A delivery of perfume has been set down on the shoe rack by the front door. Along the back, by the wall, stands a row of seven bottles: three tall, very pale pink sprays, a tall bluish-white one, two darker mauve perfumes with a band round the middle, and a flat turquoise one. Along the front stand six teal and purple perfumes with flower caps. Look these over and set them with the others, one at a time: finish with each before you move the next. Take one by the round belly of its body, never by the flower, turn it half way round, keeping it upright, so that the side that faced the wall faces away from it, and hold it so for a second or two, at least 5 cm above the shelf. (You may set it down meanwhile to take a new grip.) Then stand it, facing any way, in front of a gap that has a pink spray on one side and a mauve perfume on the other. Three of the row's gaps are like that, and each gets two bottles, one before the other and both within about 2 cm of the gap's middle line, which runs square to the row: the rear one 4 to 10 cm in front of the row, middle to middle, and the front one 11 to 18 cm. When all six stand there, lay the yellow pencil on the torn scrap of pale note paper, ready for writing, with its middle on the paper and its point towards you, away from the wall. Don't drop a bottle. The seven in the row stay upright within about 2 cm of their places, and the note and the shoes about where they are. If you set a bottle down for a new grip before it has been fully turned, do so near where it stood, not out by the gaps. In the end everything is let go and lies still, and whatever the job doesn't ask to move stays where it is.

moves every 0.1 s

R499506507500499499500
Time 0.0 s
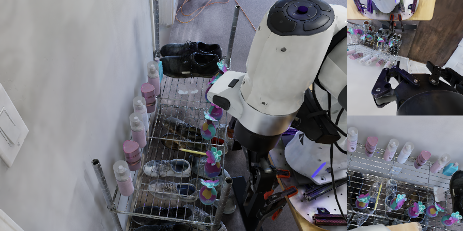C551 R535639326497600501518501402087e640551383

R499512514500499497500
R497526529501497494500
R494536543502496492500
R490548557502494489500
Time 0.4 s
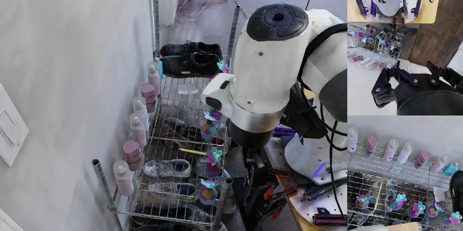C551 R535646333504600501520501402087e637550383

R488556565503494488500
R487560569503493487500
R487562570504492487500
R487562570504492486500
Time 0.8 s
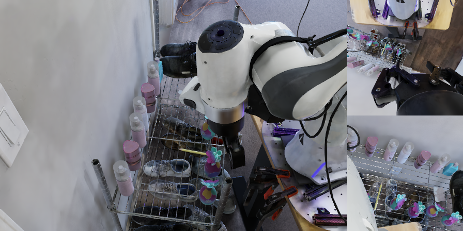C551 R533663354517598505525501403087e625546379

R488562569504492486500
R487562569504492486500
R487563570504492486500
R486562570504492485500
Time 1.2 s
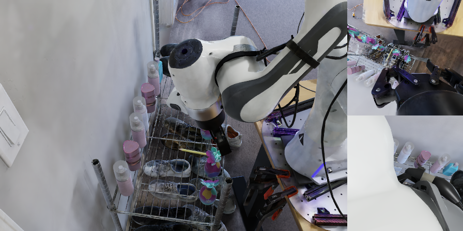C551 R532681374530595511531501405087e604543377

R484562570504492485500
R482563571505492485500
R481564571505493485500
R482566572505493485500
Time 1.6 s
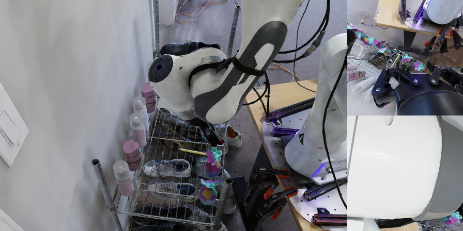C551 R530698394543589517536501407087e577547378

R482566573505492485500
R482567574505492486500
R482567574506492486500
R482564571506492487500
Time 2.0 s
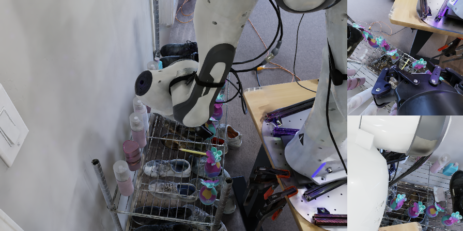C551 R527715415554581525541500409087e552561382

R483562568505493487500
R484553558505493489500
R486545552504494491500
R488532540503495493500
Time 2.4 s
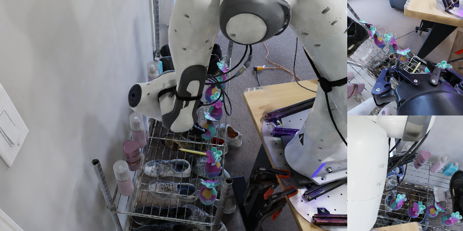C551 R525731430560574531545500411087e537577386

R490521531502496494500
R492509521502497496500
R494502514501497497500
R496497509501498497500
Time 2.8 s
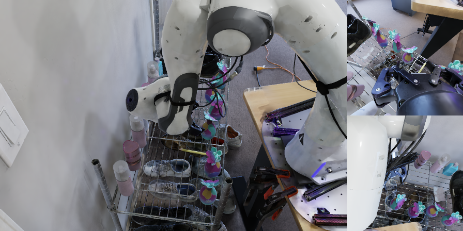C551 R523736435561572533547501412087e533584387

R497495507500498498500
R498495507
R499496506
R499496505
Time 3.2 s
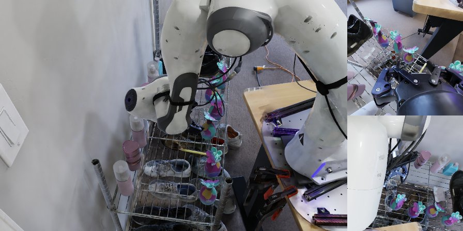C551 R523736436562571534548500412087e533584387

R500497504
R500499502
hold
hold
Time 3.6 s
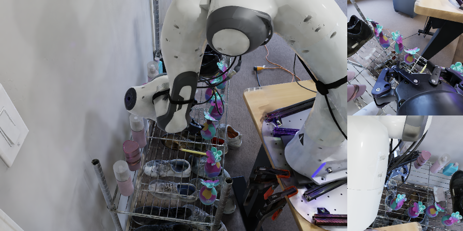C551 R523735437562571534548500412087e533584388

hold
R500500498
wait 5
R505508502
R509516504
R518535509
R525552512
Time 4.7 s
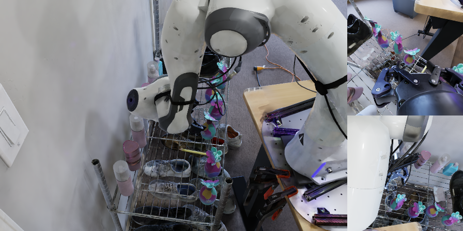C551 R526739438563570533548498413087e531587389

R527561514
R527563516
R519553516503501502500
R512543515503500502500
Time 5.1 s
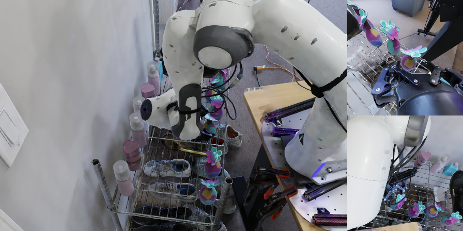C551 R535754440564570532548496413087e528598393

R505531513503500503500
R501523511504500503500
R499516510504500503500
R498512509503500503500
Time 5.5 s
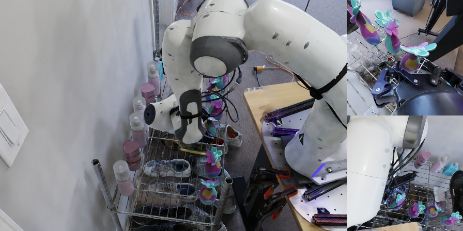C551 R537760442564570532549496413087e526603394

R498510508503500503500
R498508507503501503500
R498507507503501503500
R498506506503501504500
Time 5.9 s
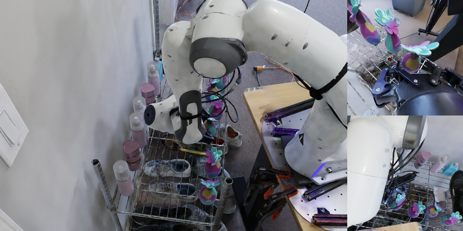C551 R537760442564570533549496413087e526604394

R498506506503501503500
R498506506503501503500
R499505505502500502500
R499504504
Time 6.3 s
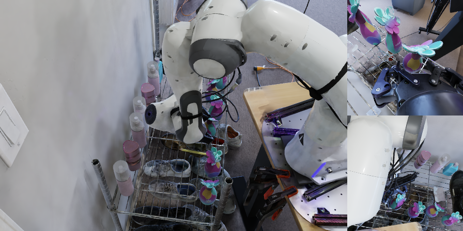C551 R537762443563570533548498412087e526605394

R499502502
hold
hold
hold
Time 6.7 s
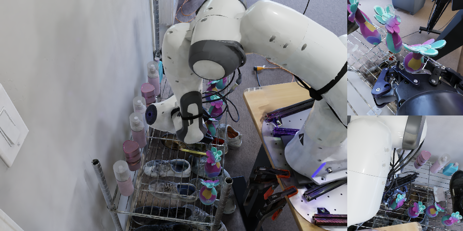C551 R536762444562571533548499412087e525605394

hold
hold
hold
hold
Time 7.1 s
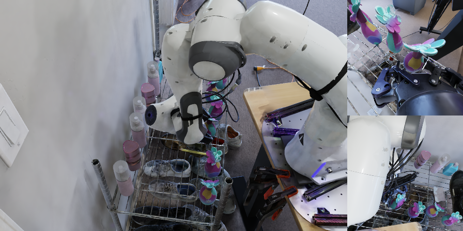C551 R536762444562571534549499413087e525605393

hold
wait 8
R501499499500500500460
R501499499500500500460
R501499499500500500460
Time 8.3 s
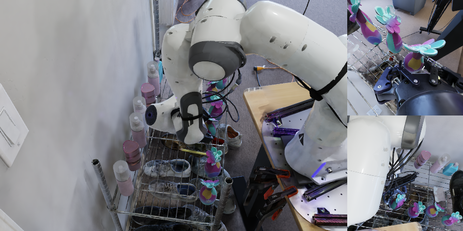C551 R536762444562570534549499413071e525605393

R500499499500500500460
R500499499500500500460
R500499499500500501460
R500490499500500501460
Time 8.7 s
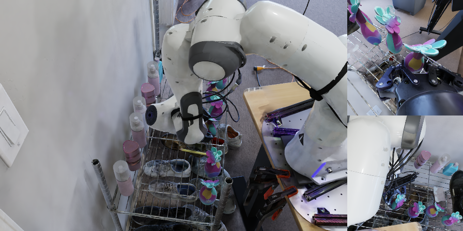C551 R537762444562570534549499413062e525605393

R499481499500501501460
R498463499500503501490
R497447499500506501490
R495443496500515500490
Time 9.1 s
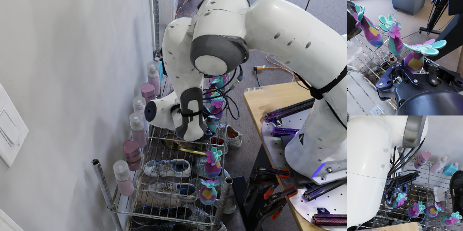C551 R536756444562571533546501411062e527601394

R494445492500523499490
R491458487498534500490
R488472484497541500490
R483484483496547501490
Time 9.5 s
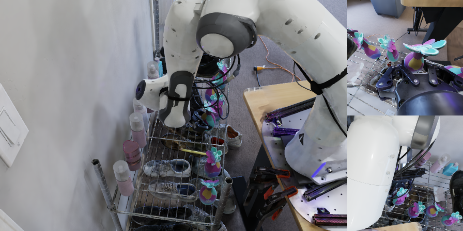C551 R534744441570570514517503401062e531593398

R479491484497550501490
R476495484497551501490
R473498484497551500490
R472500484497551500490
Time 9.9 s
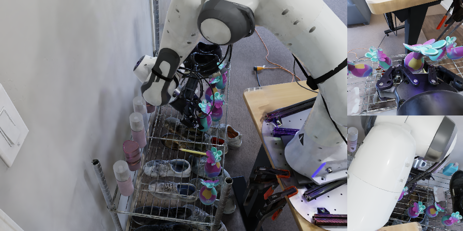C551 R529742438566572478466503406062e534594408

R470501483496551500490
R469500483496550501490
R468499483496550501490
R468497484496551501490
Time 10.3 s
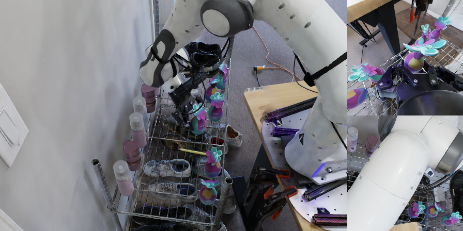C551 R523743434547572449425503434062e538596417

R467495484496551501490
R468494484496551501490
R469494484497551502490
R469493485498551502490
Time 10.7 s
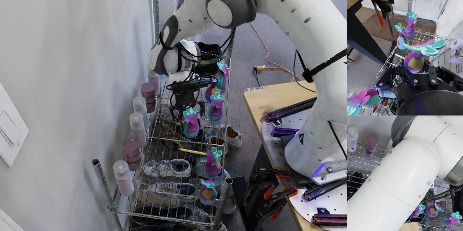C551 R516744431520571433404502473062e542596423

R470490486499551502490
R471486487499551502490
R472483488500551502490
R473482489500551502490
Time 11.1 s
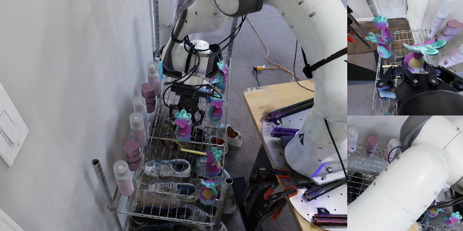C551 R508745427480571433405502531062e548591427

R474482490500551502490
R477482491500548502490
R480483493501544502490
R484483497502536502490
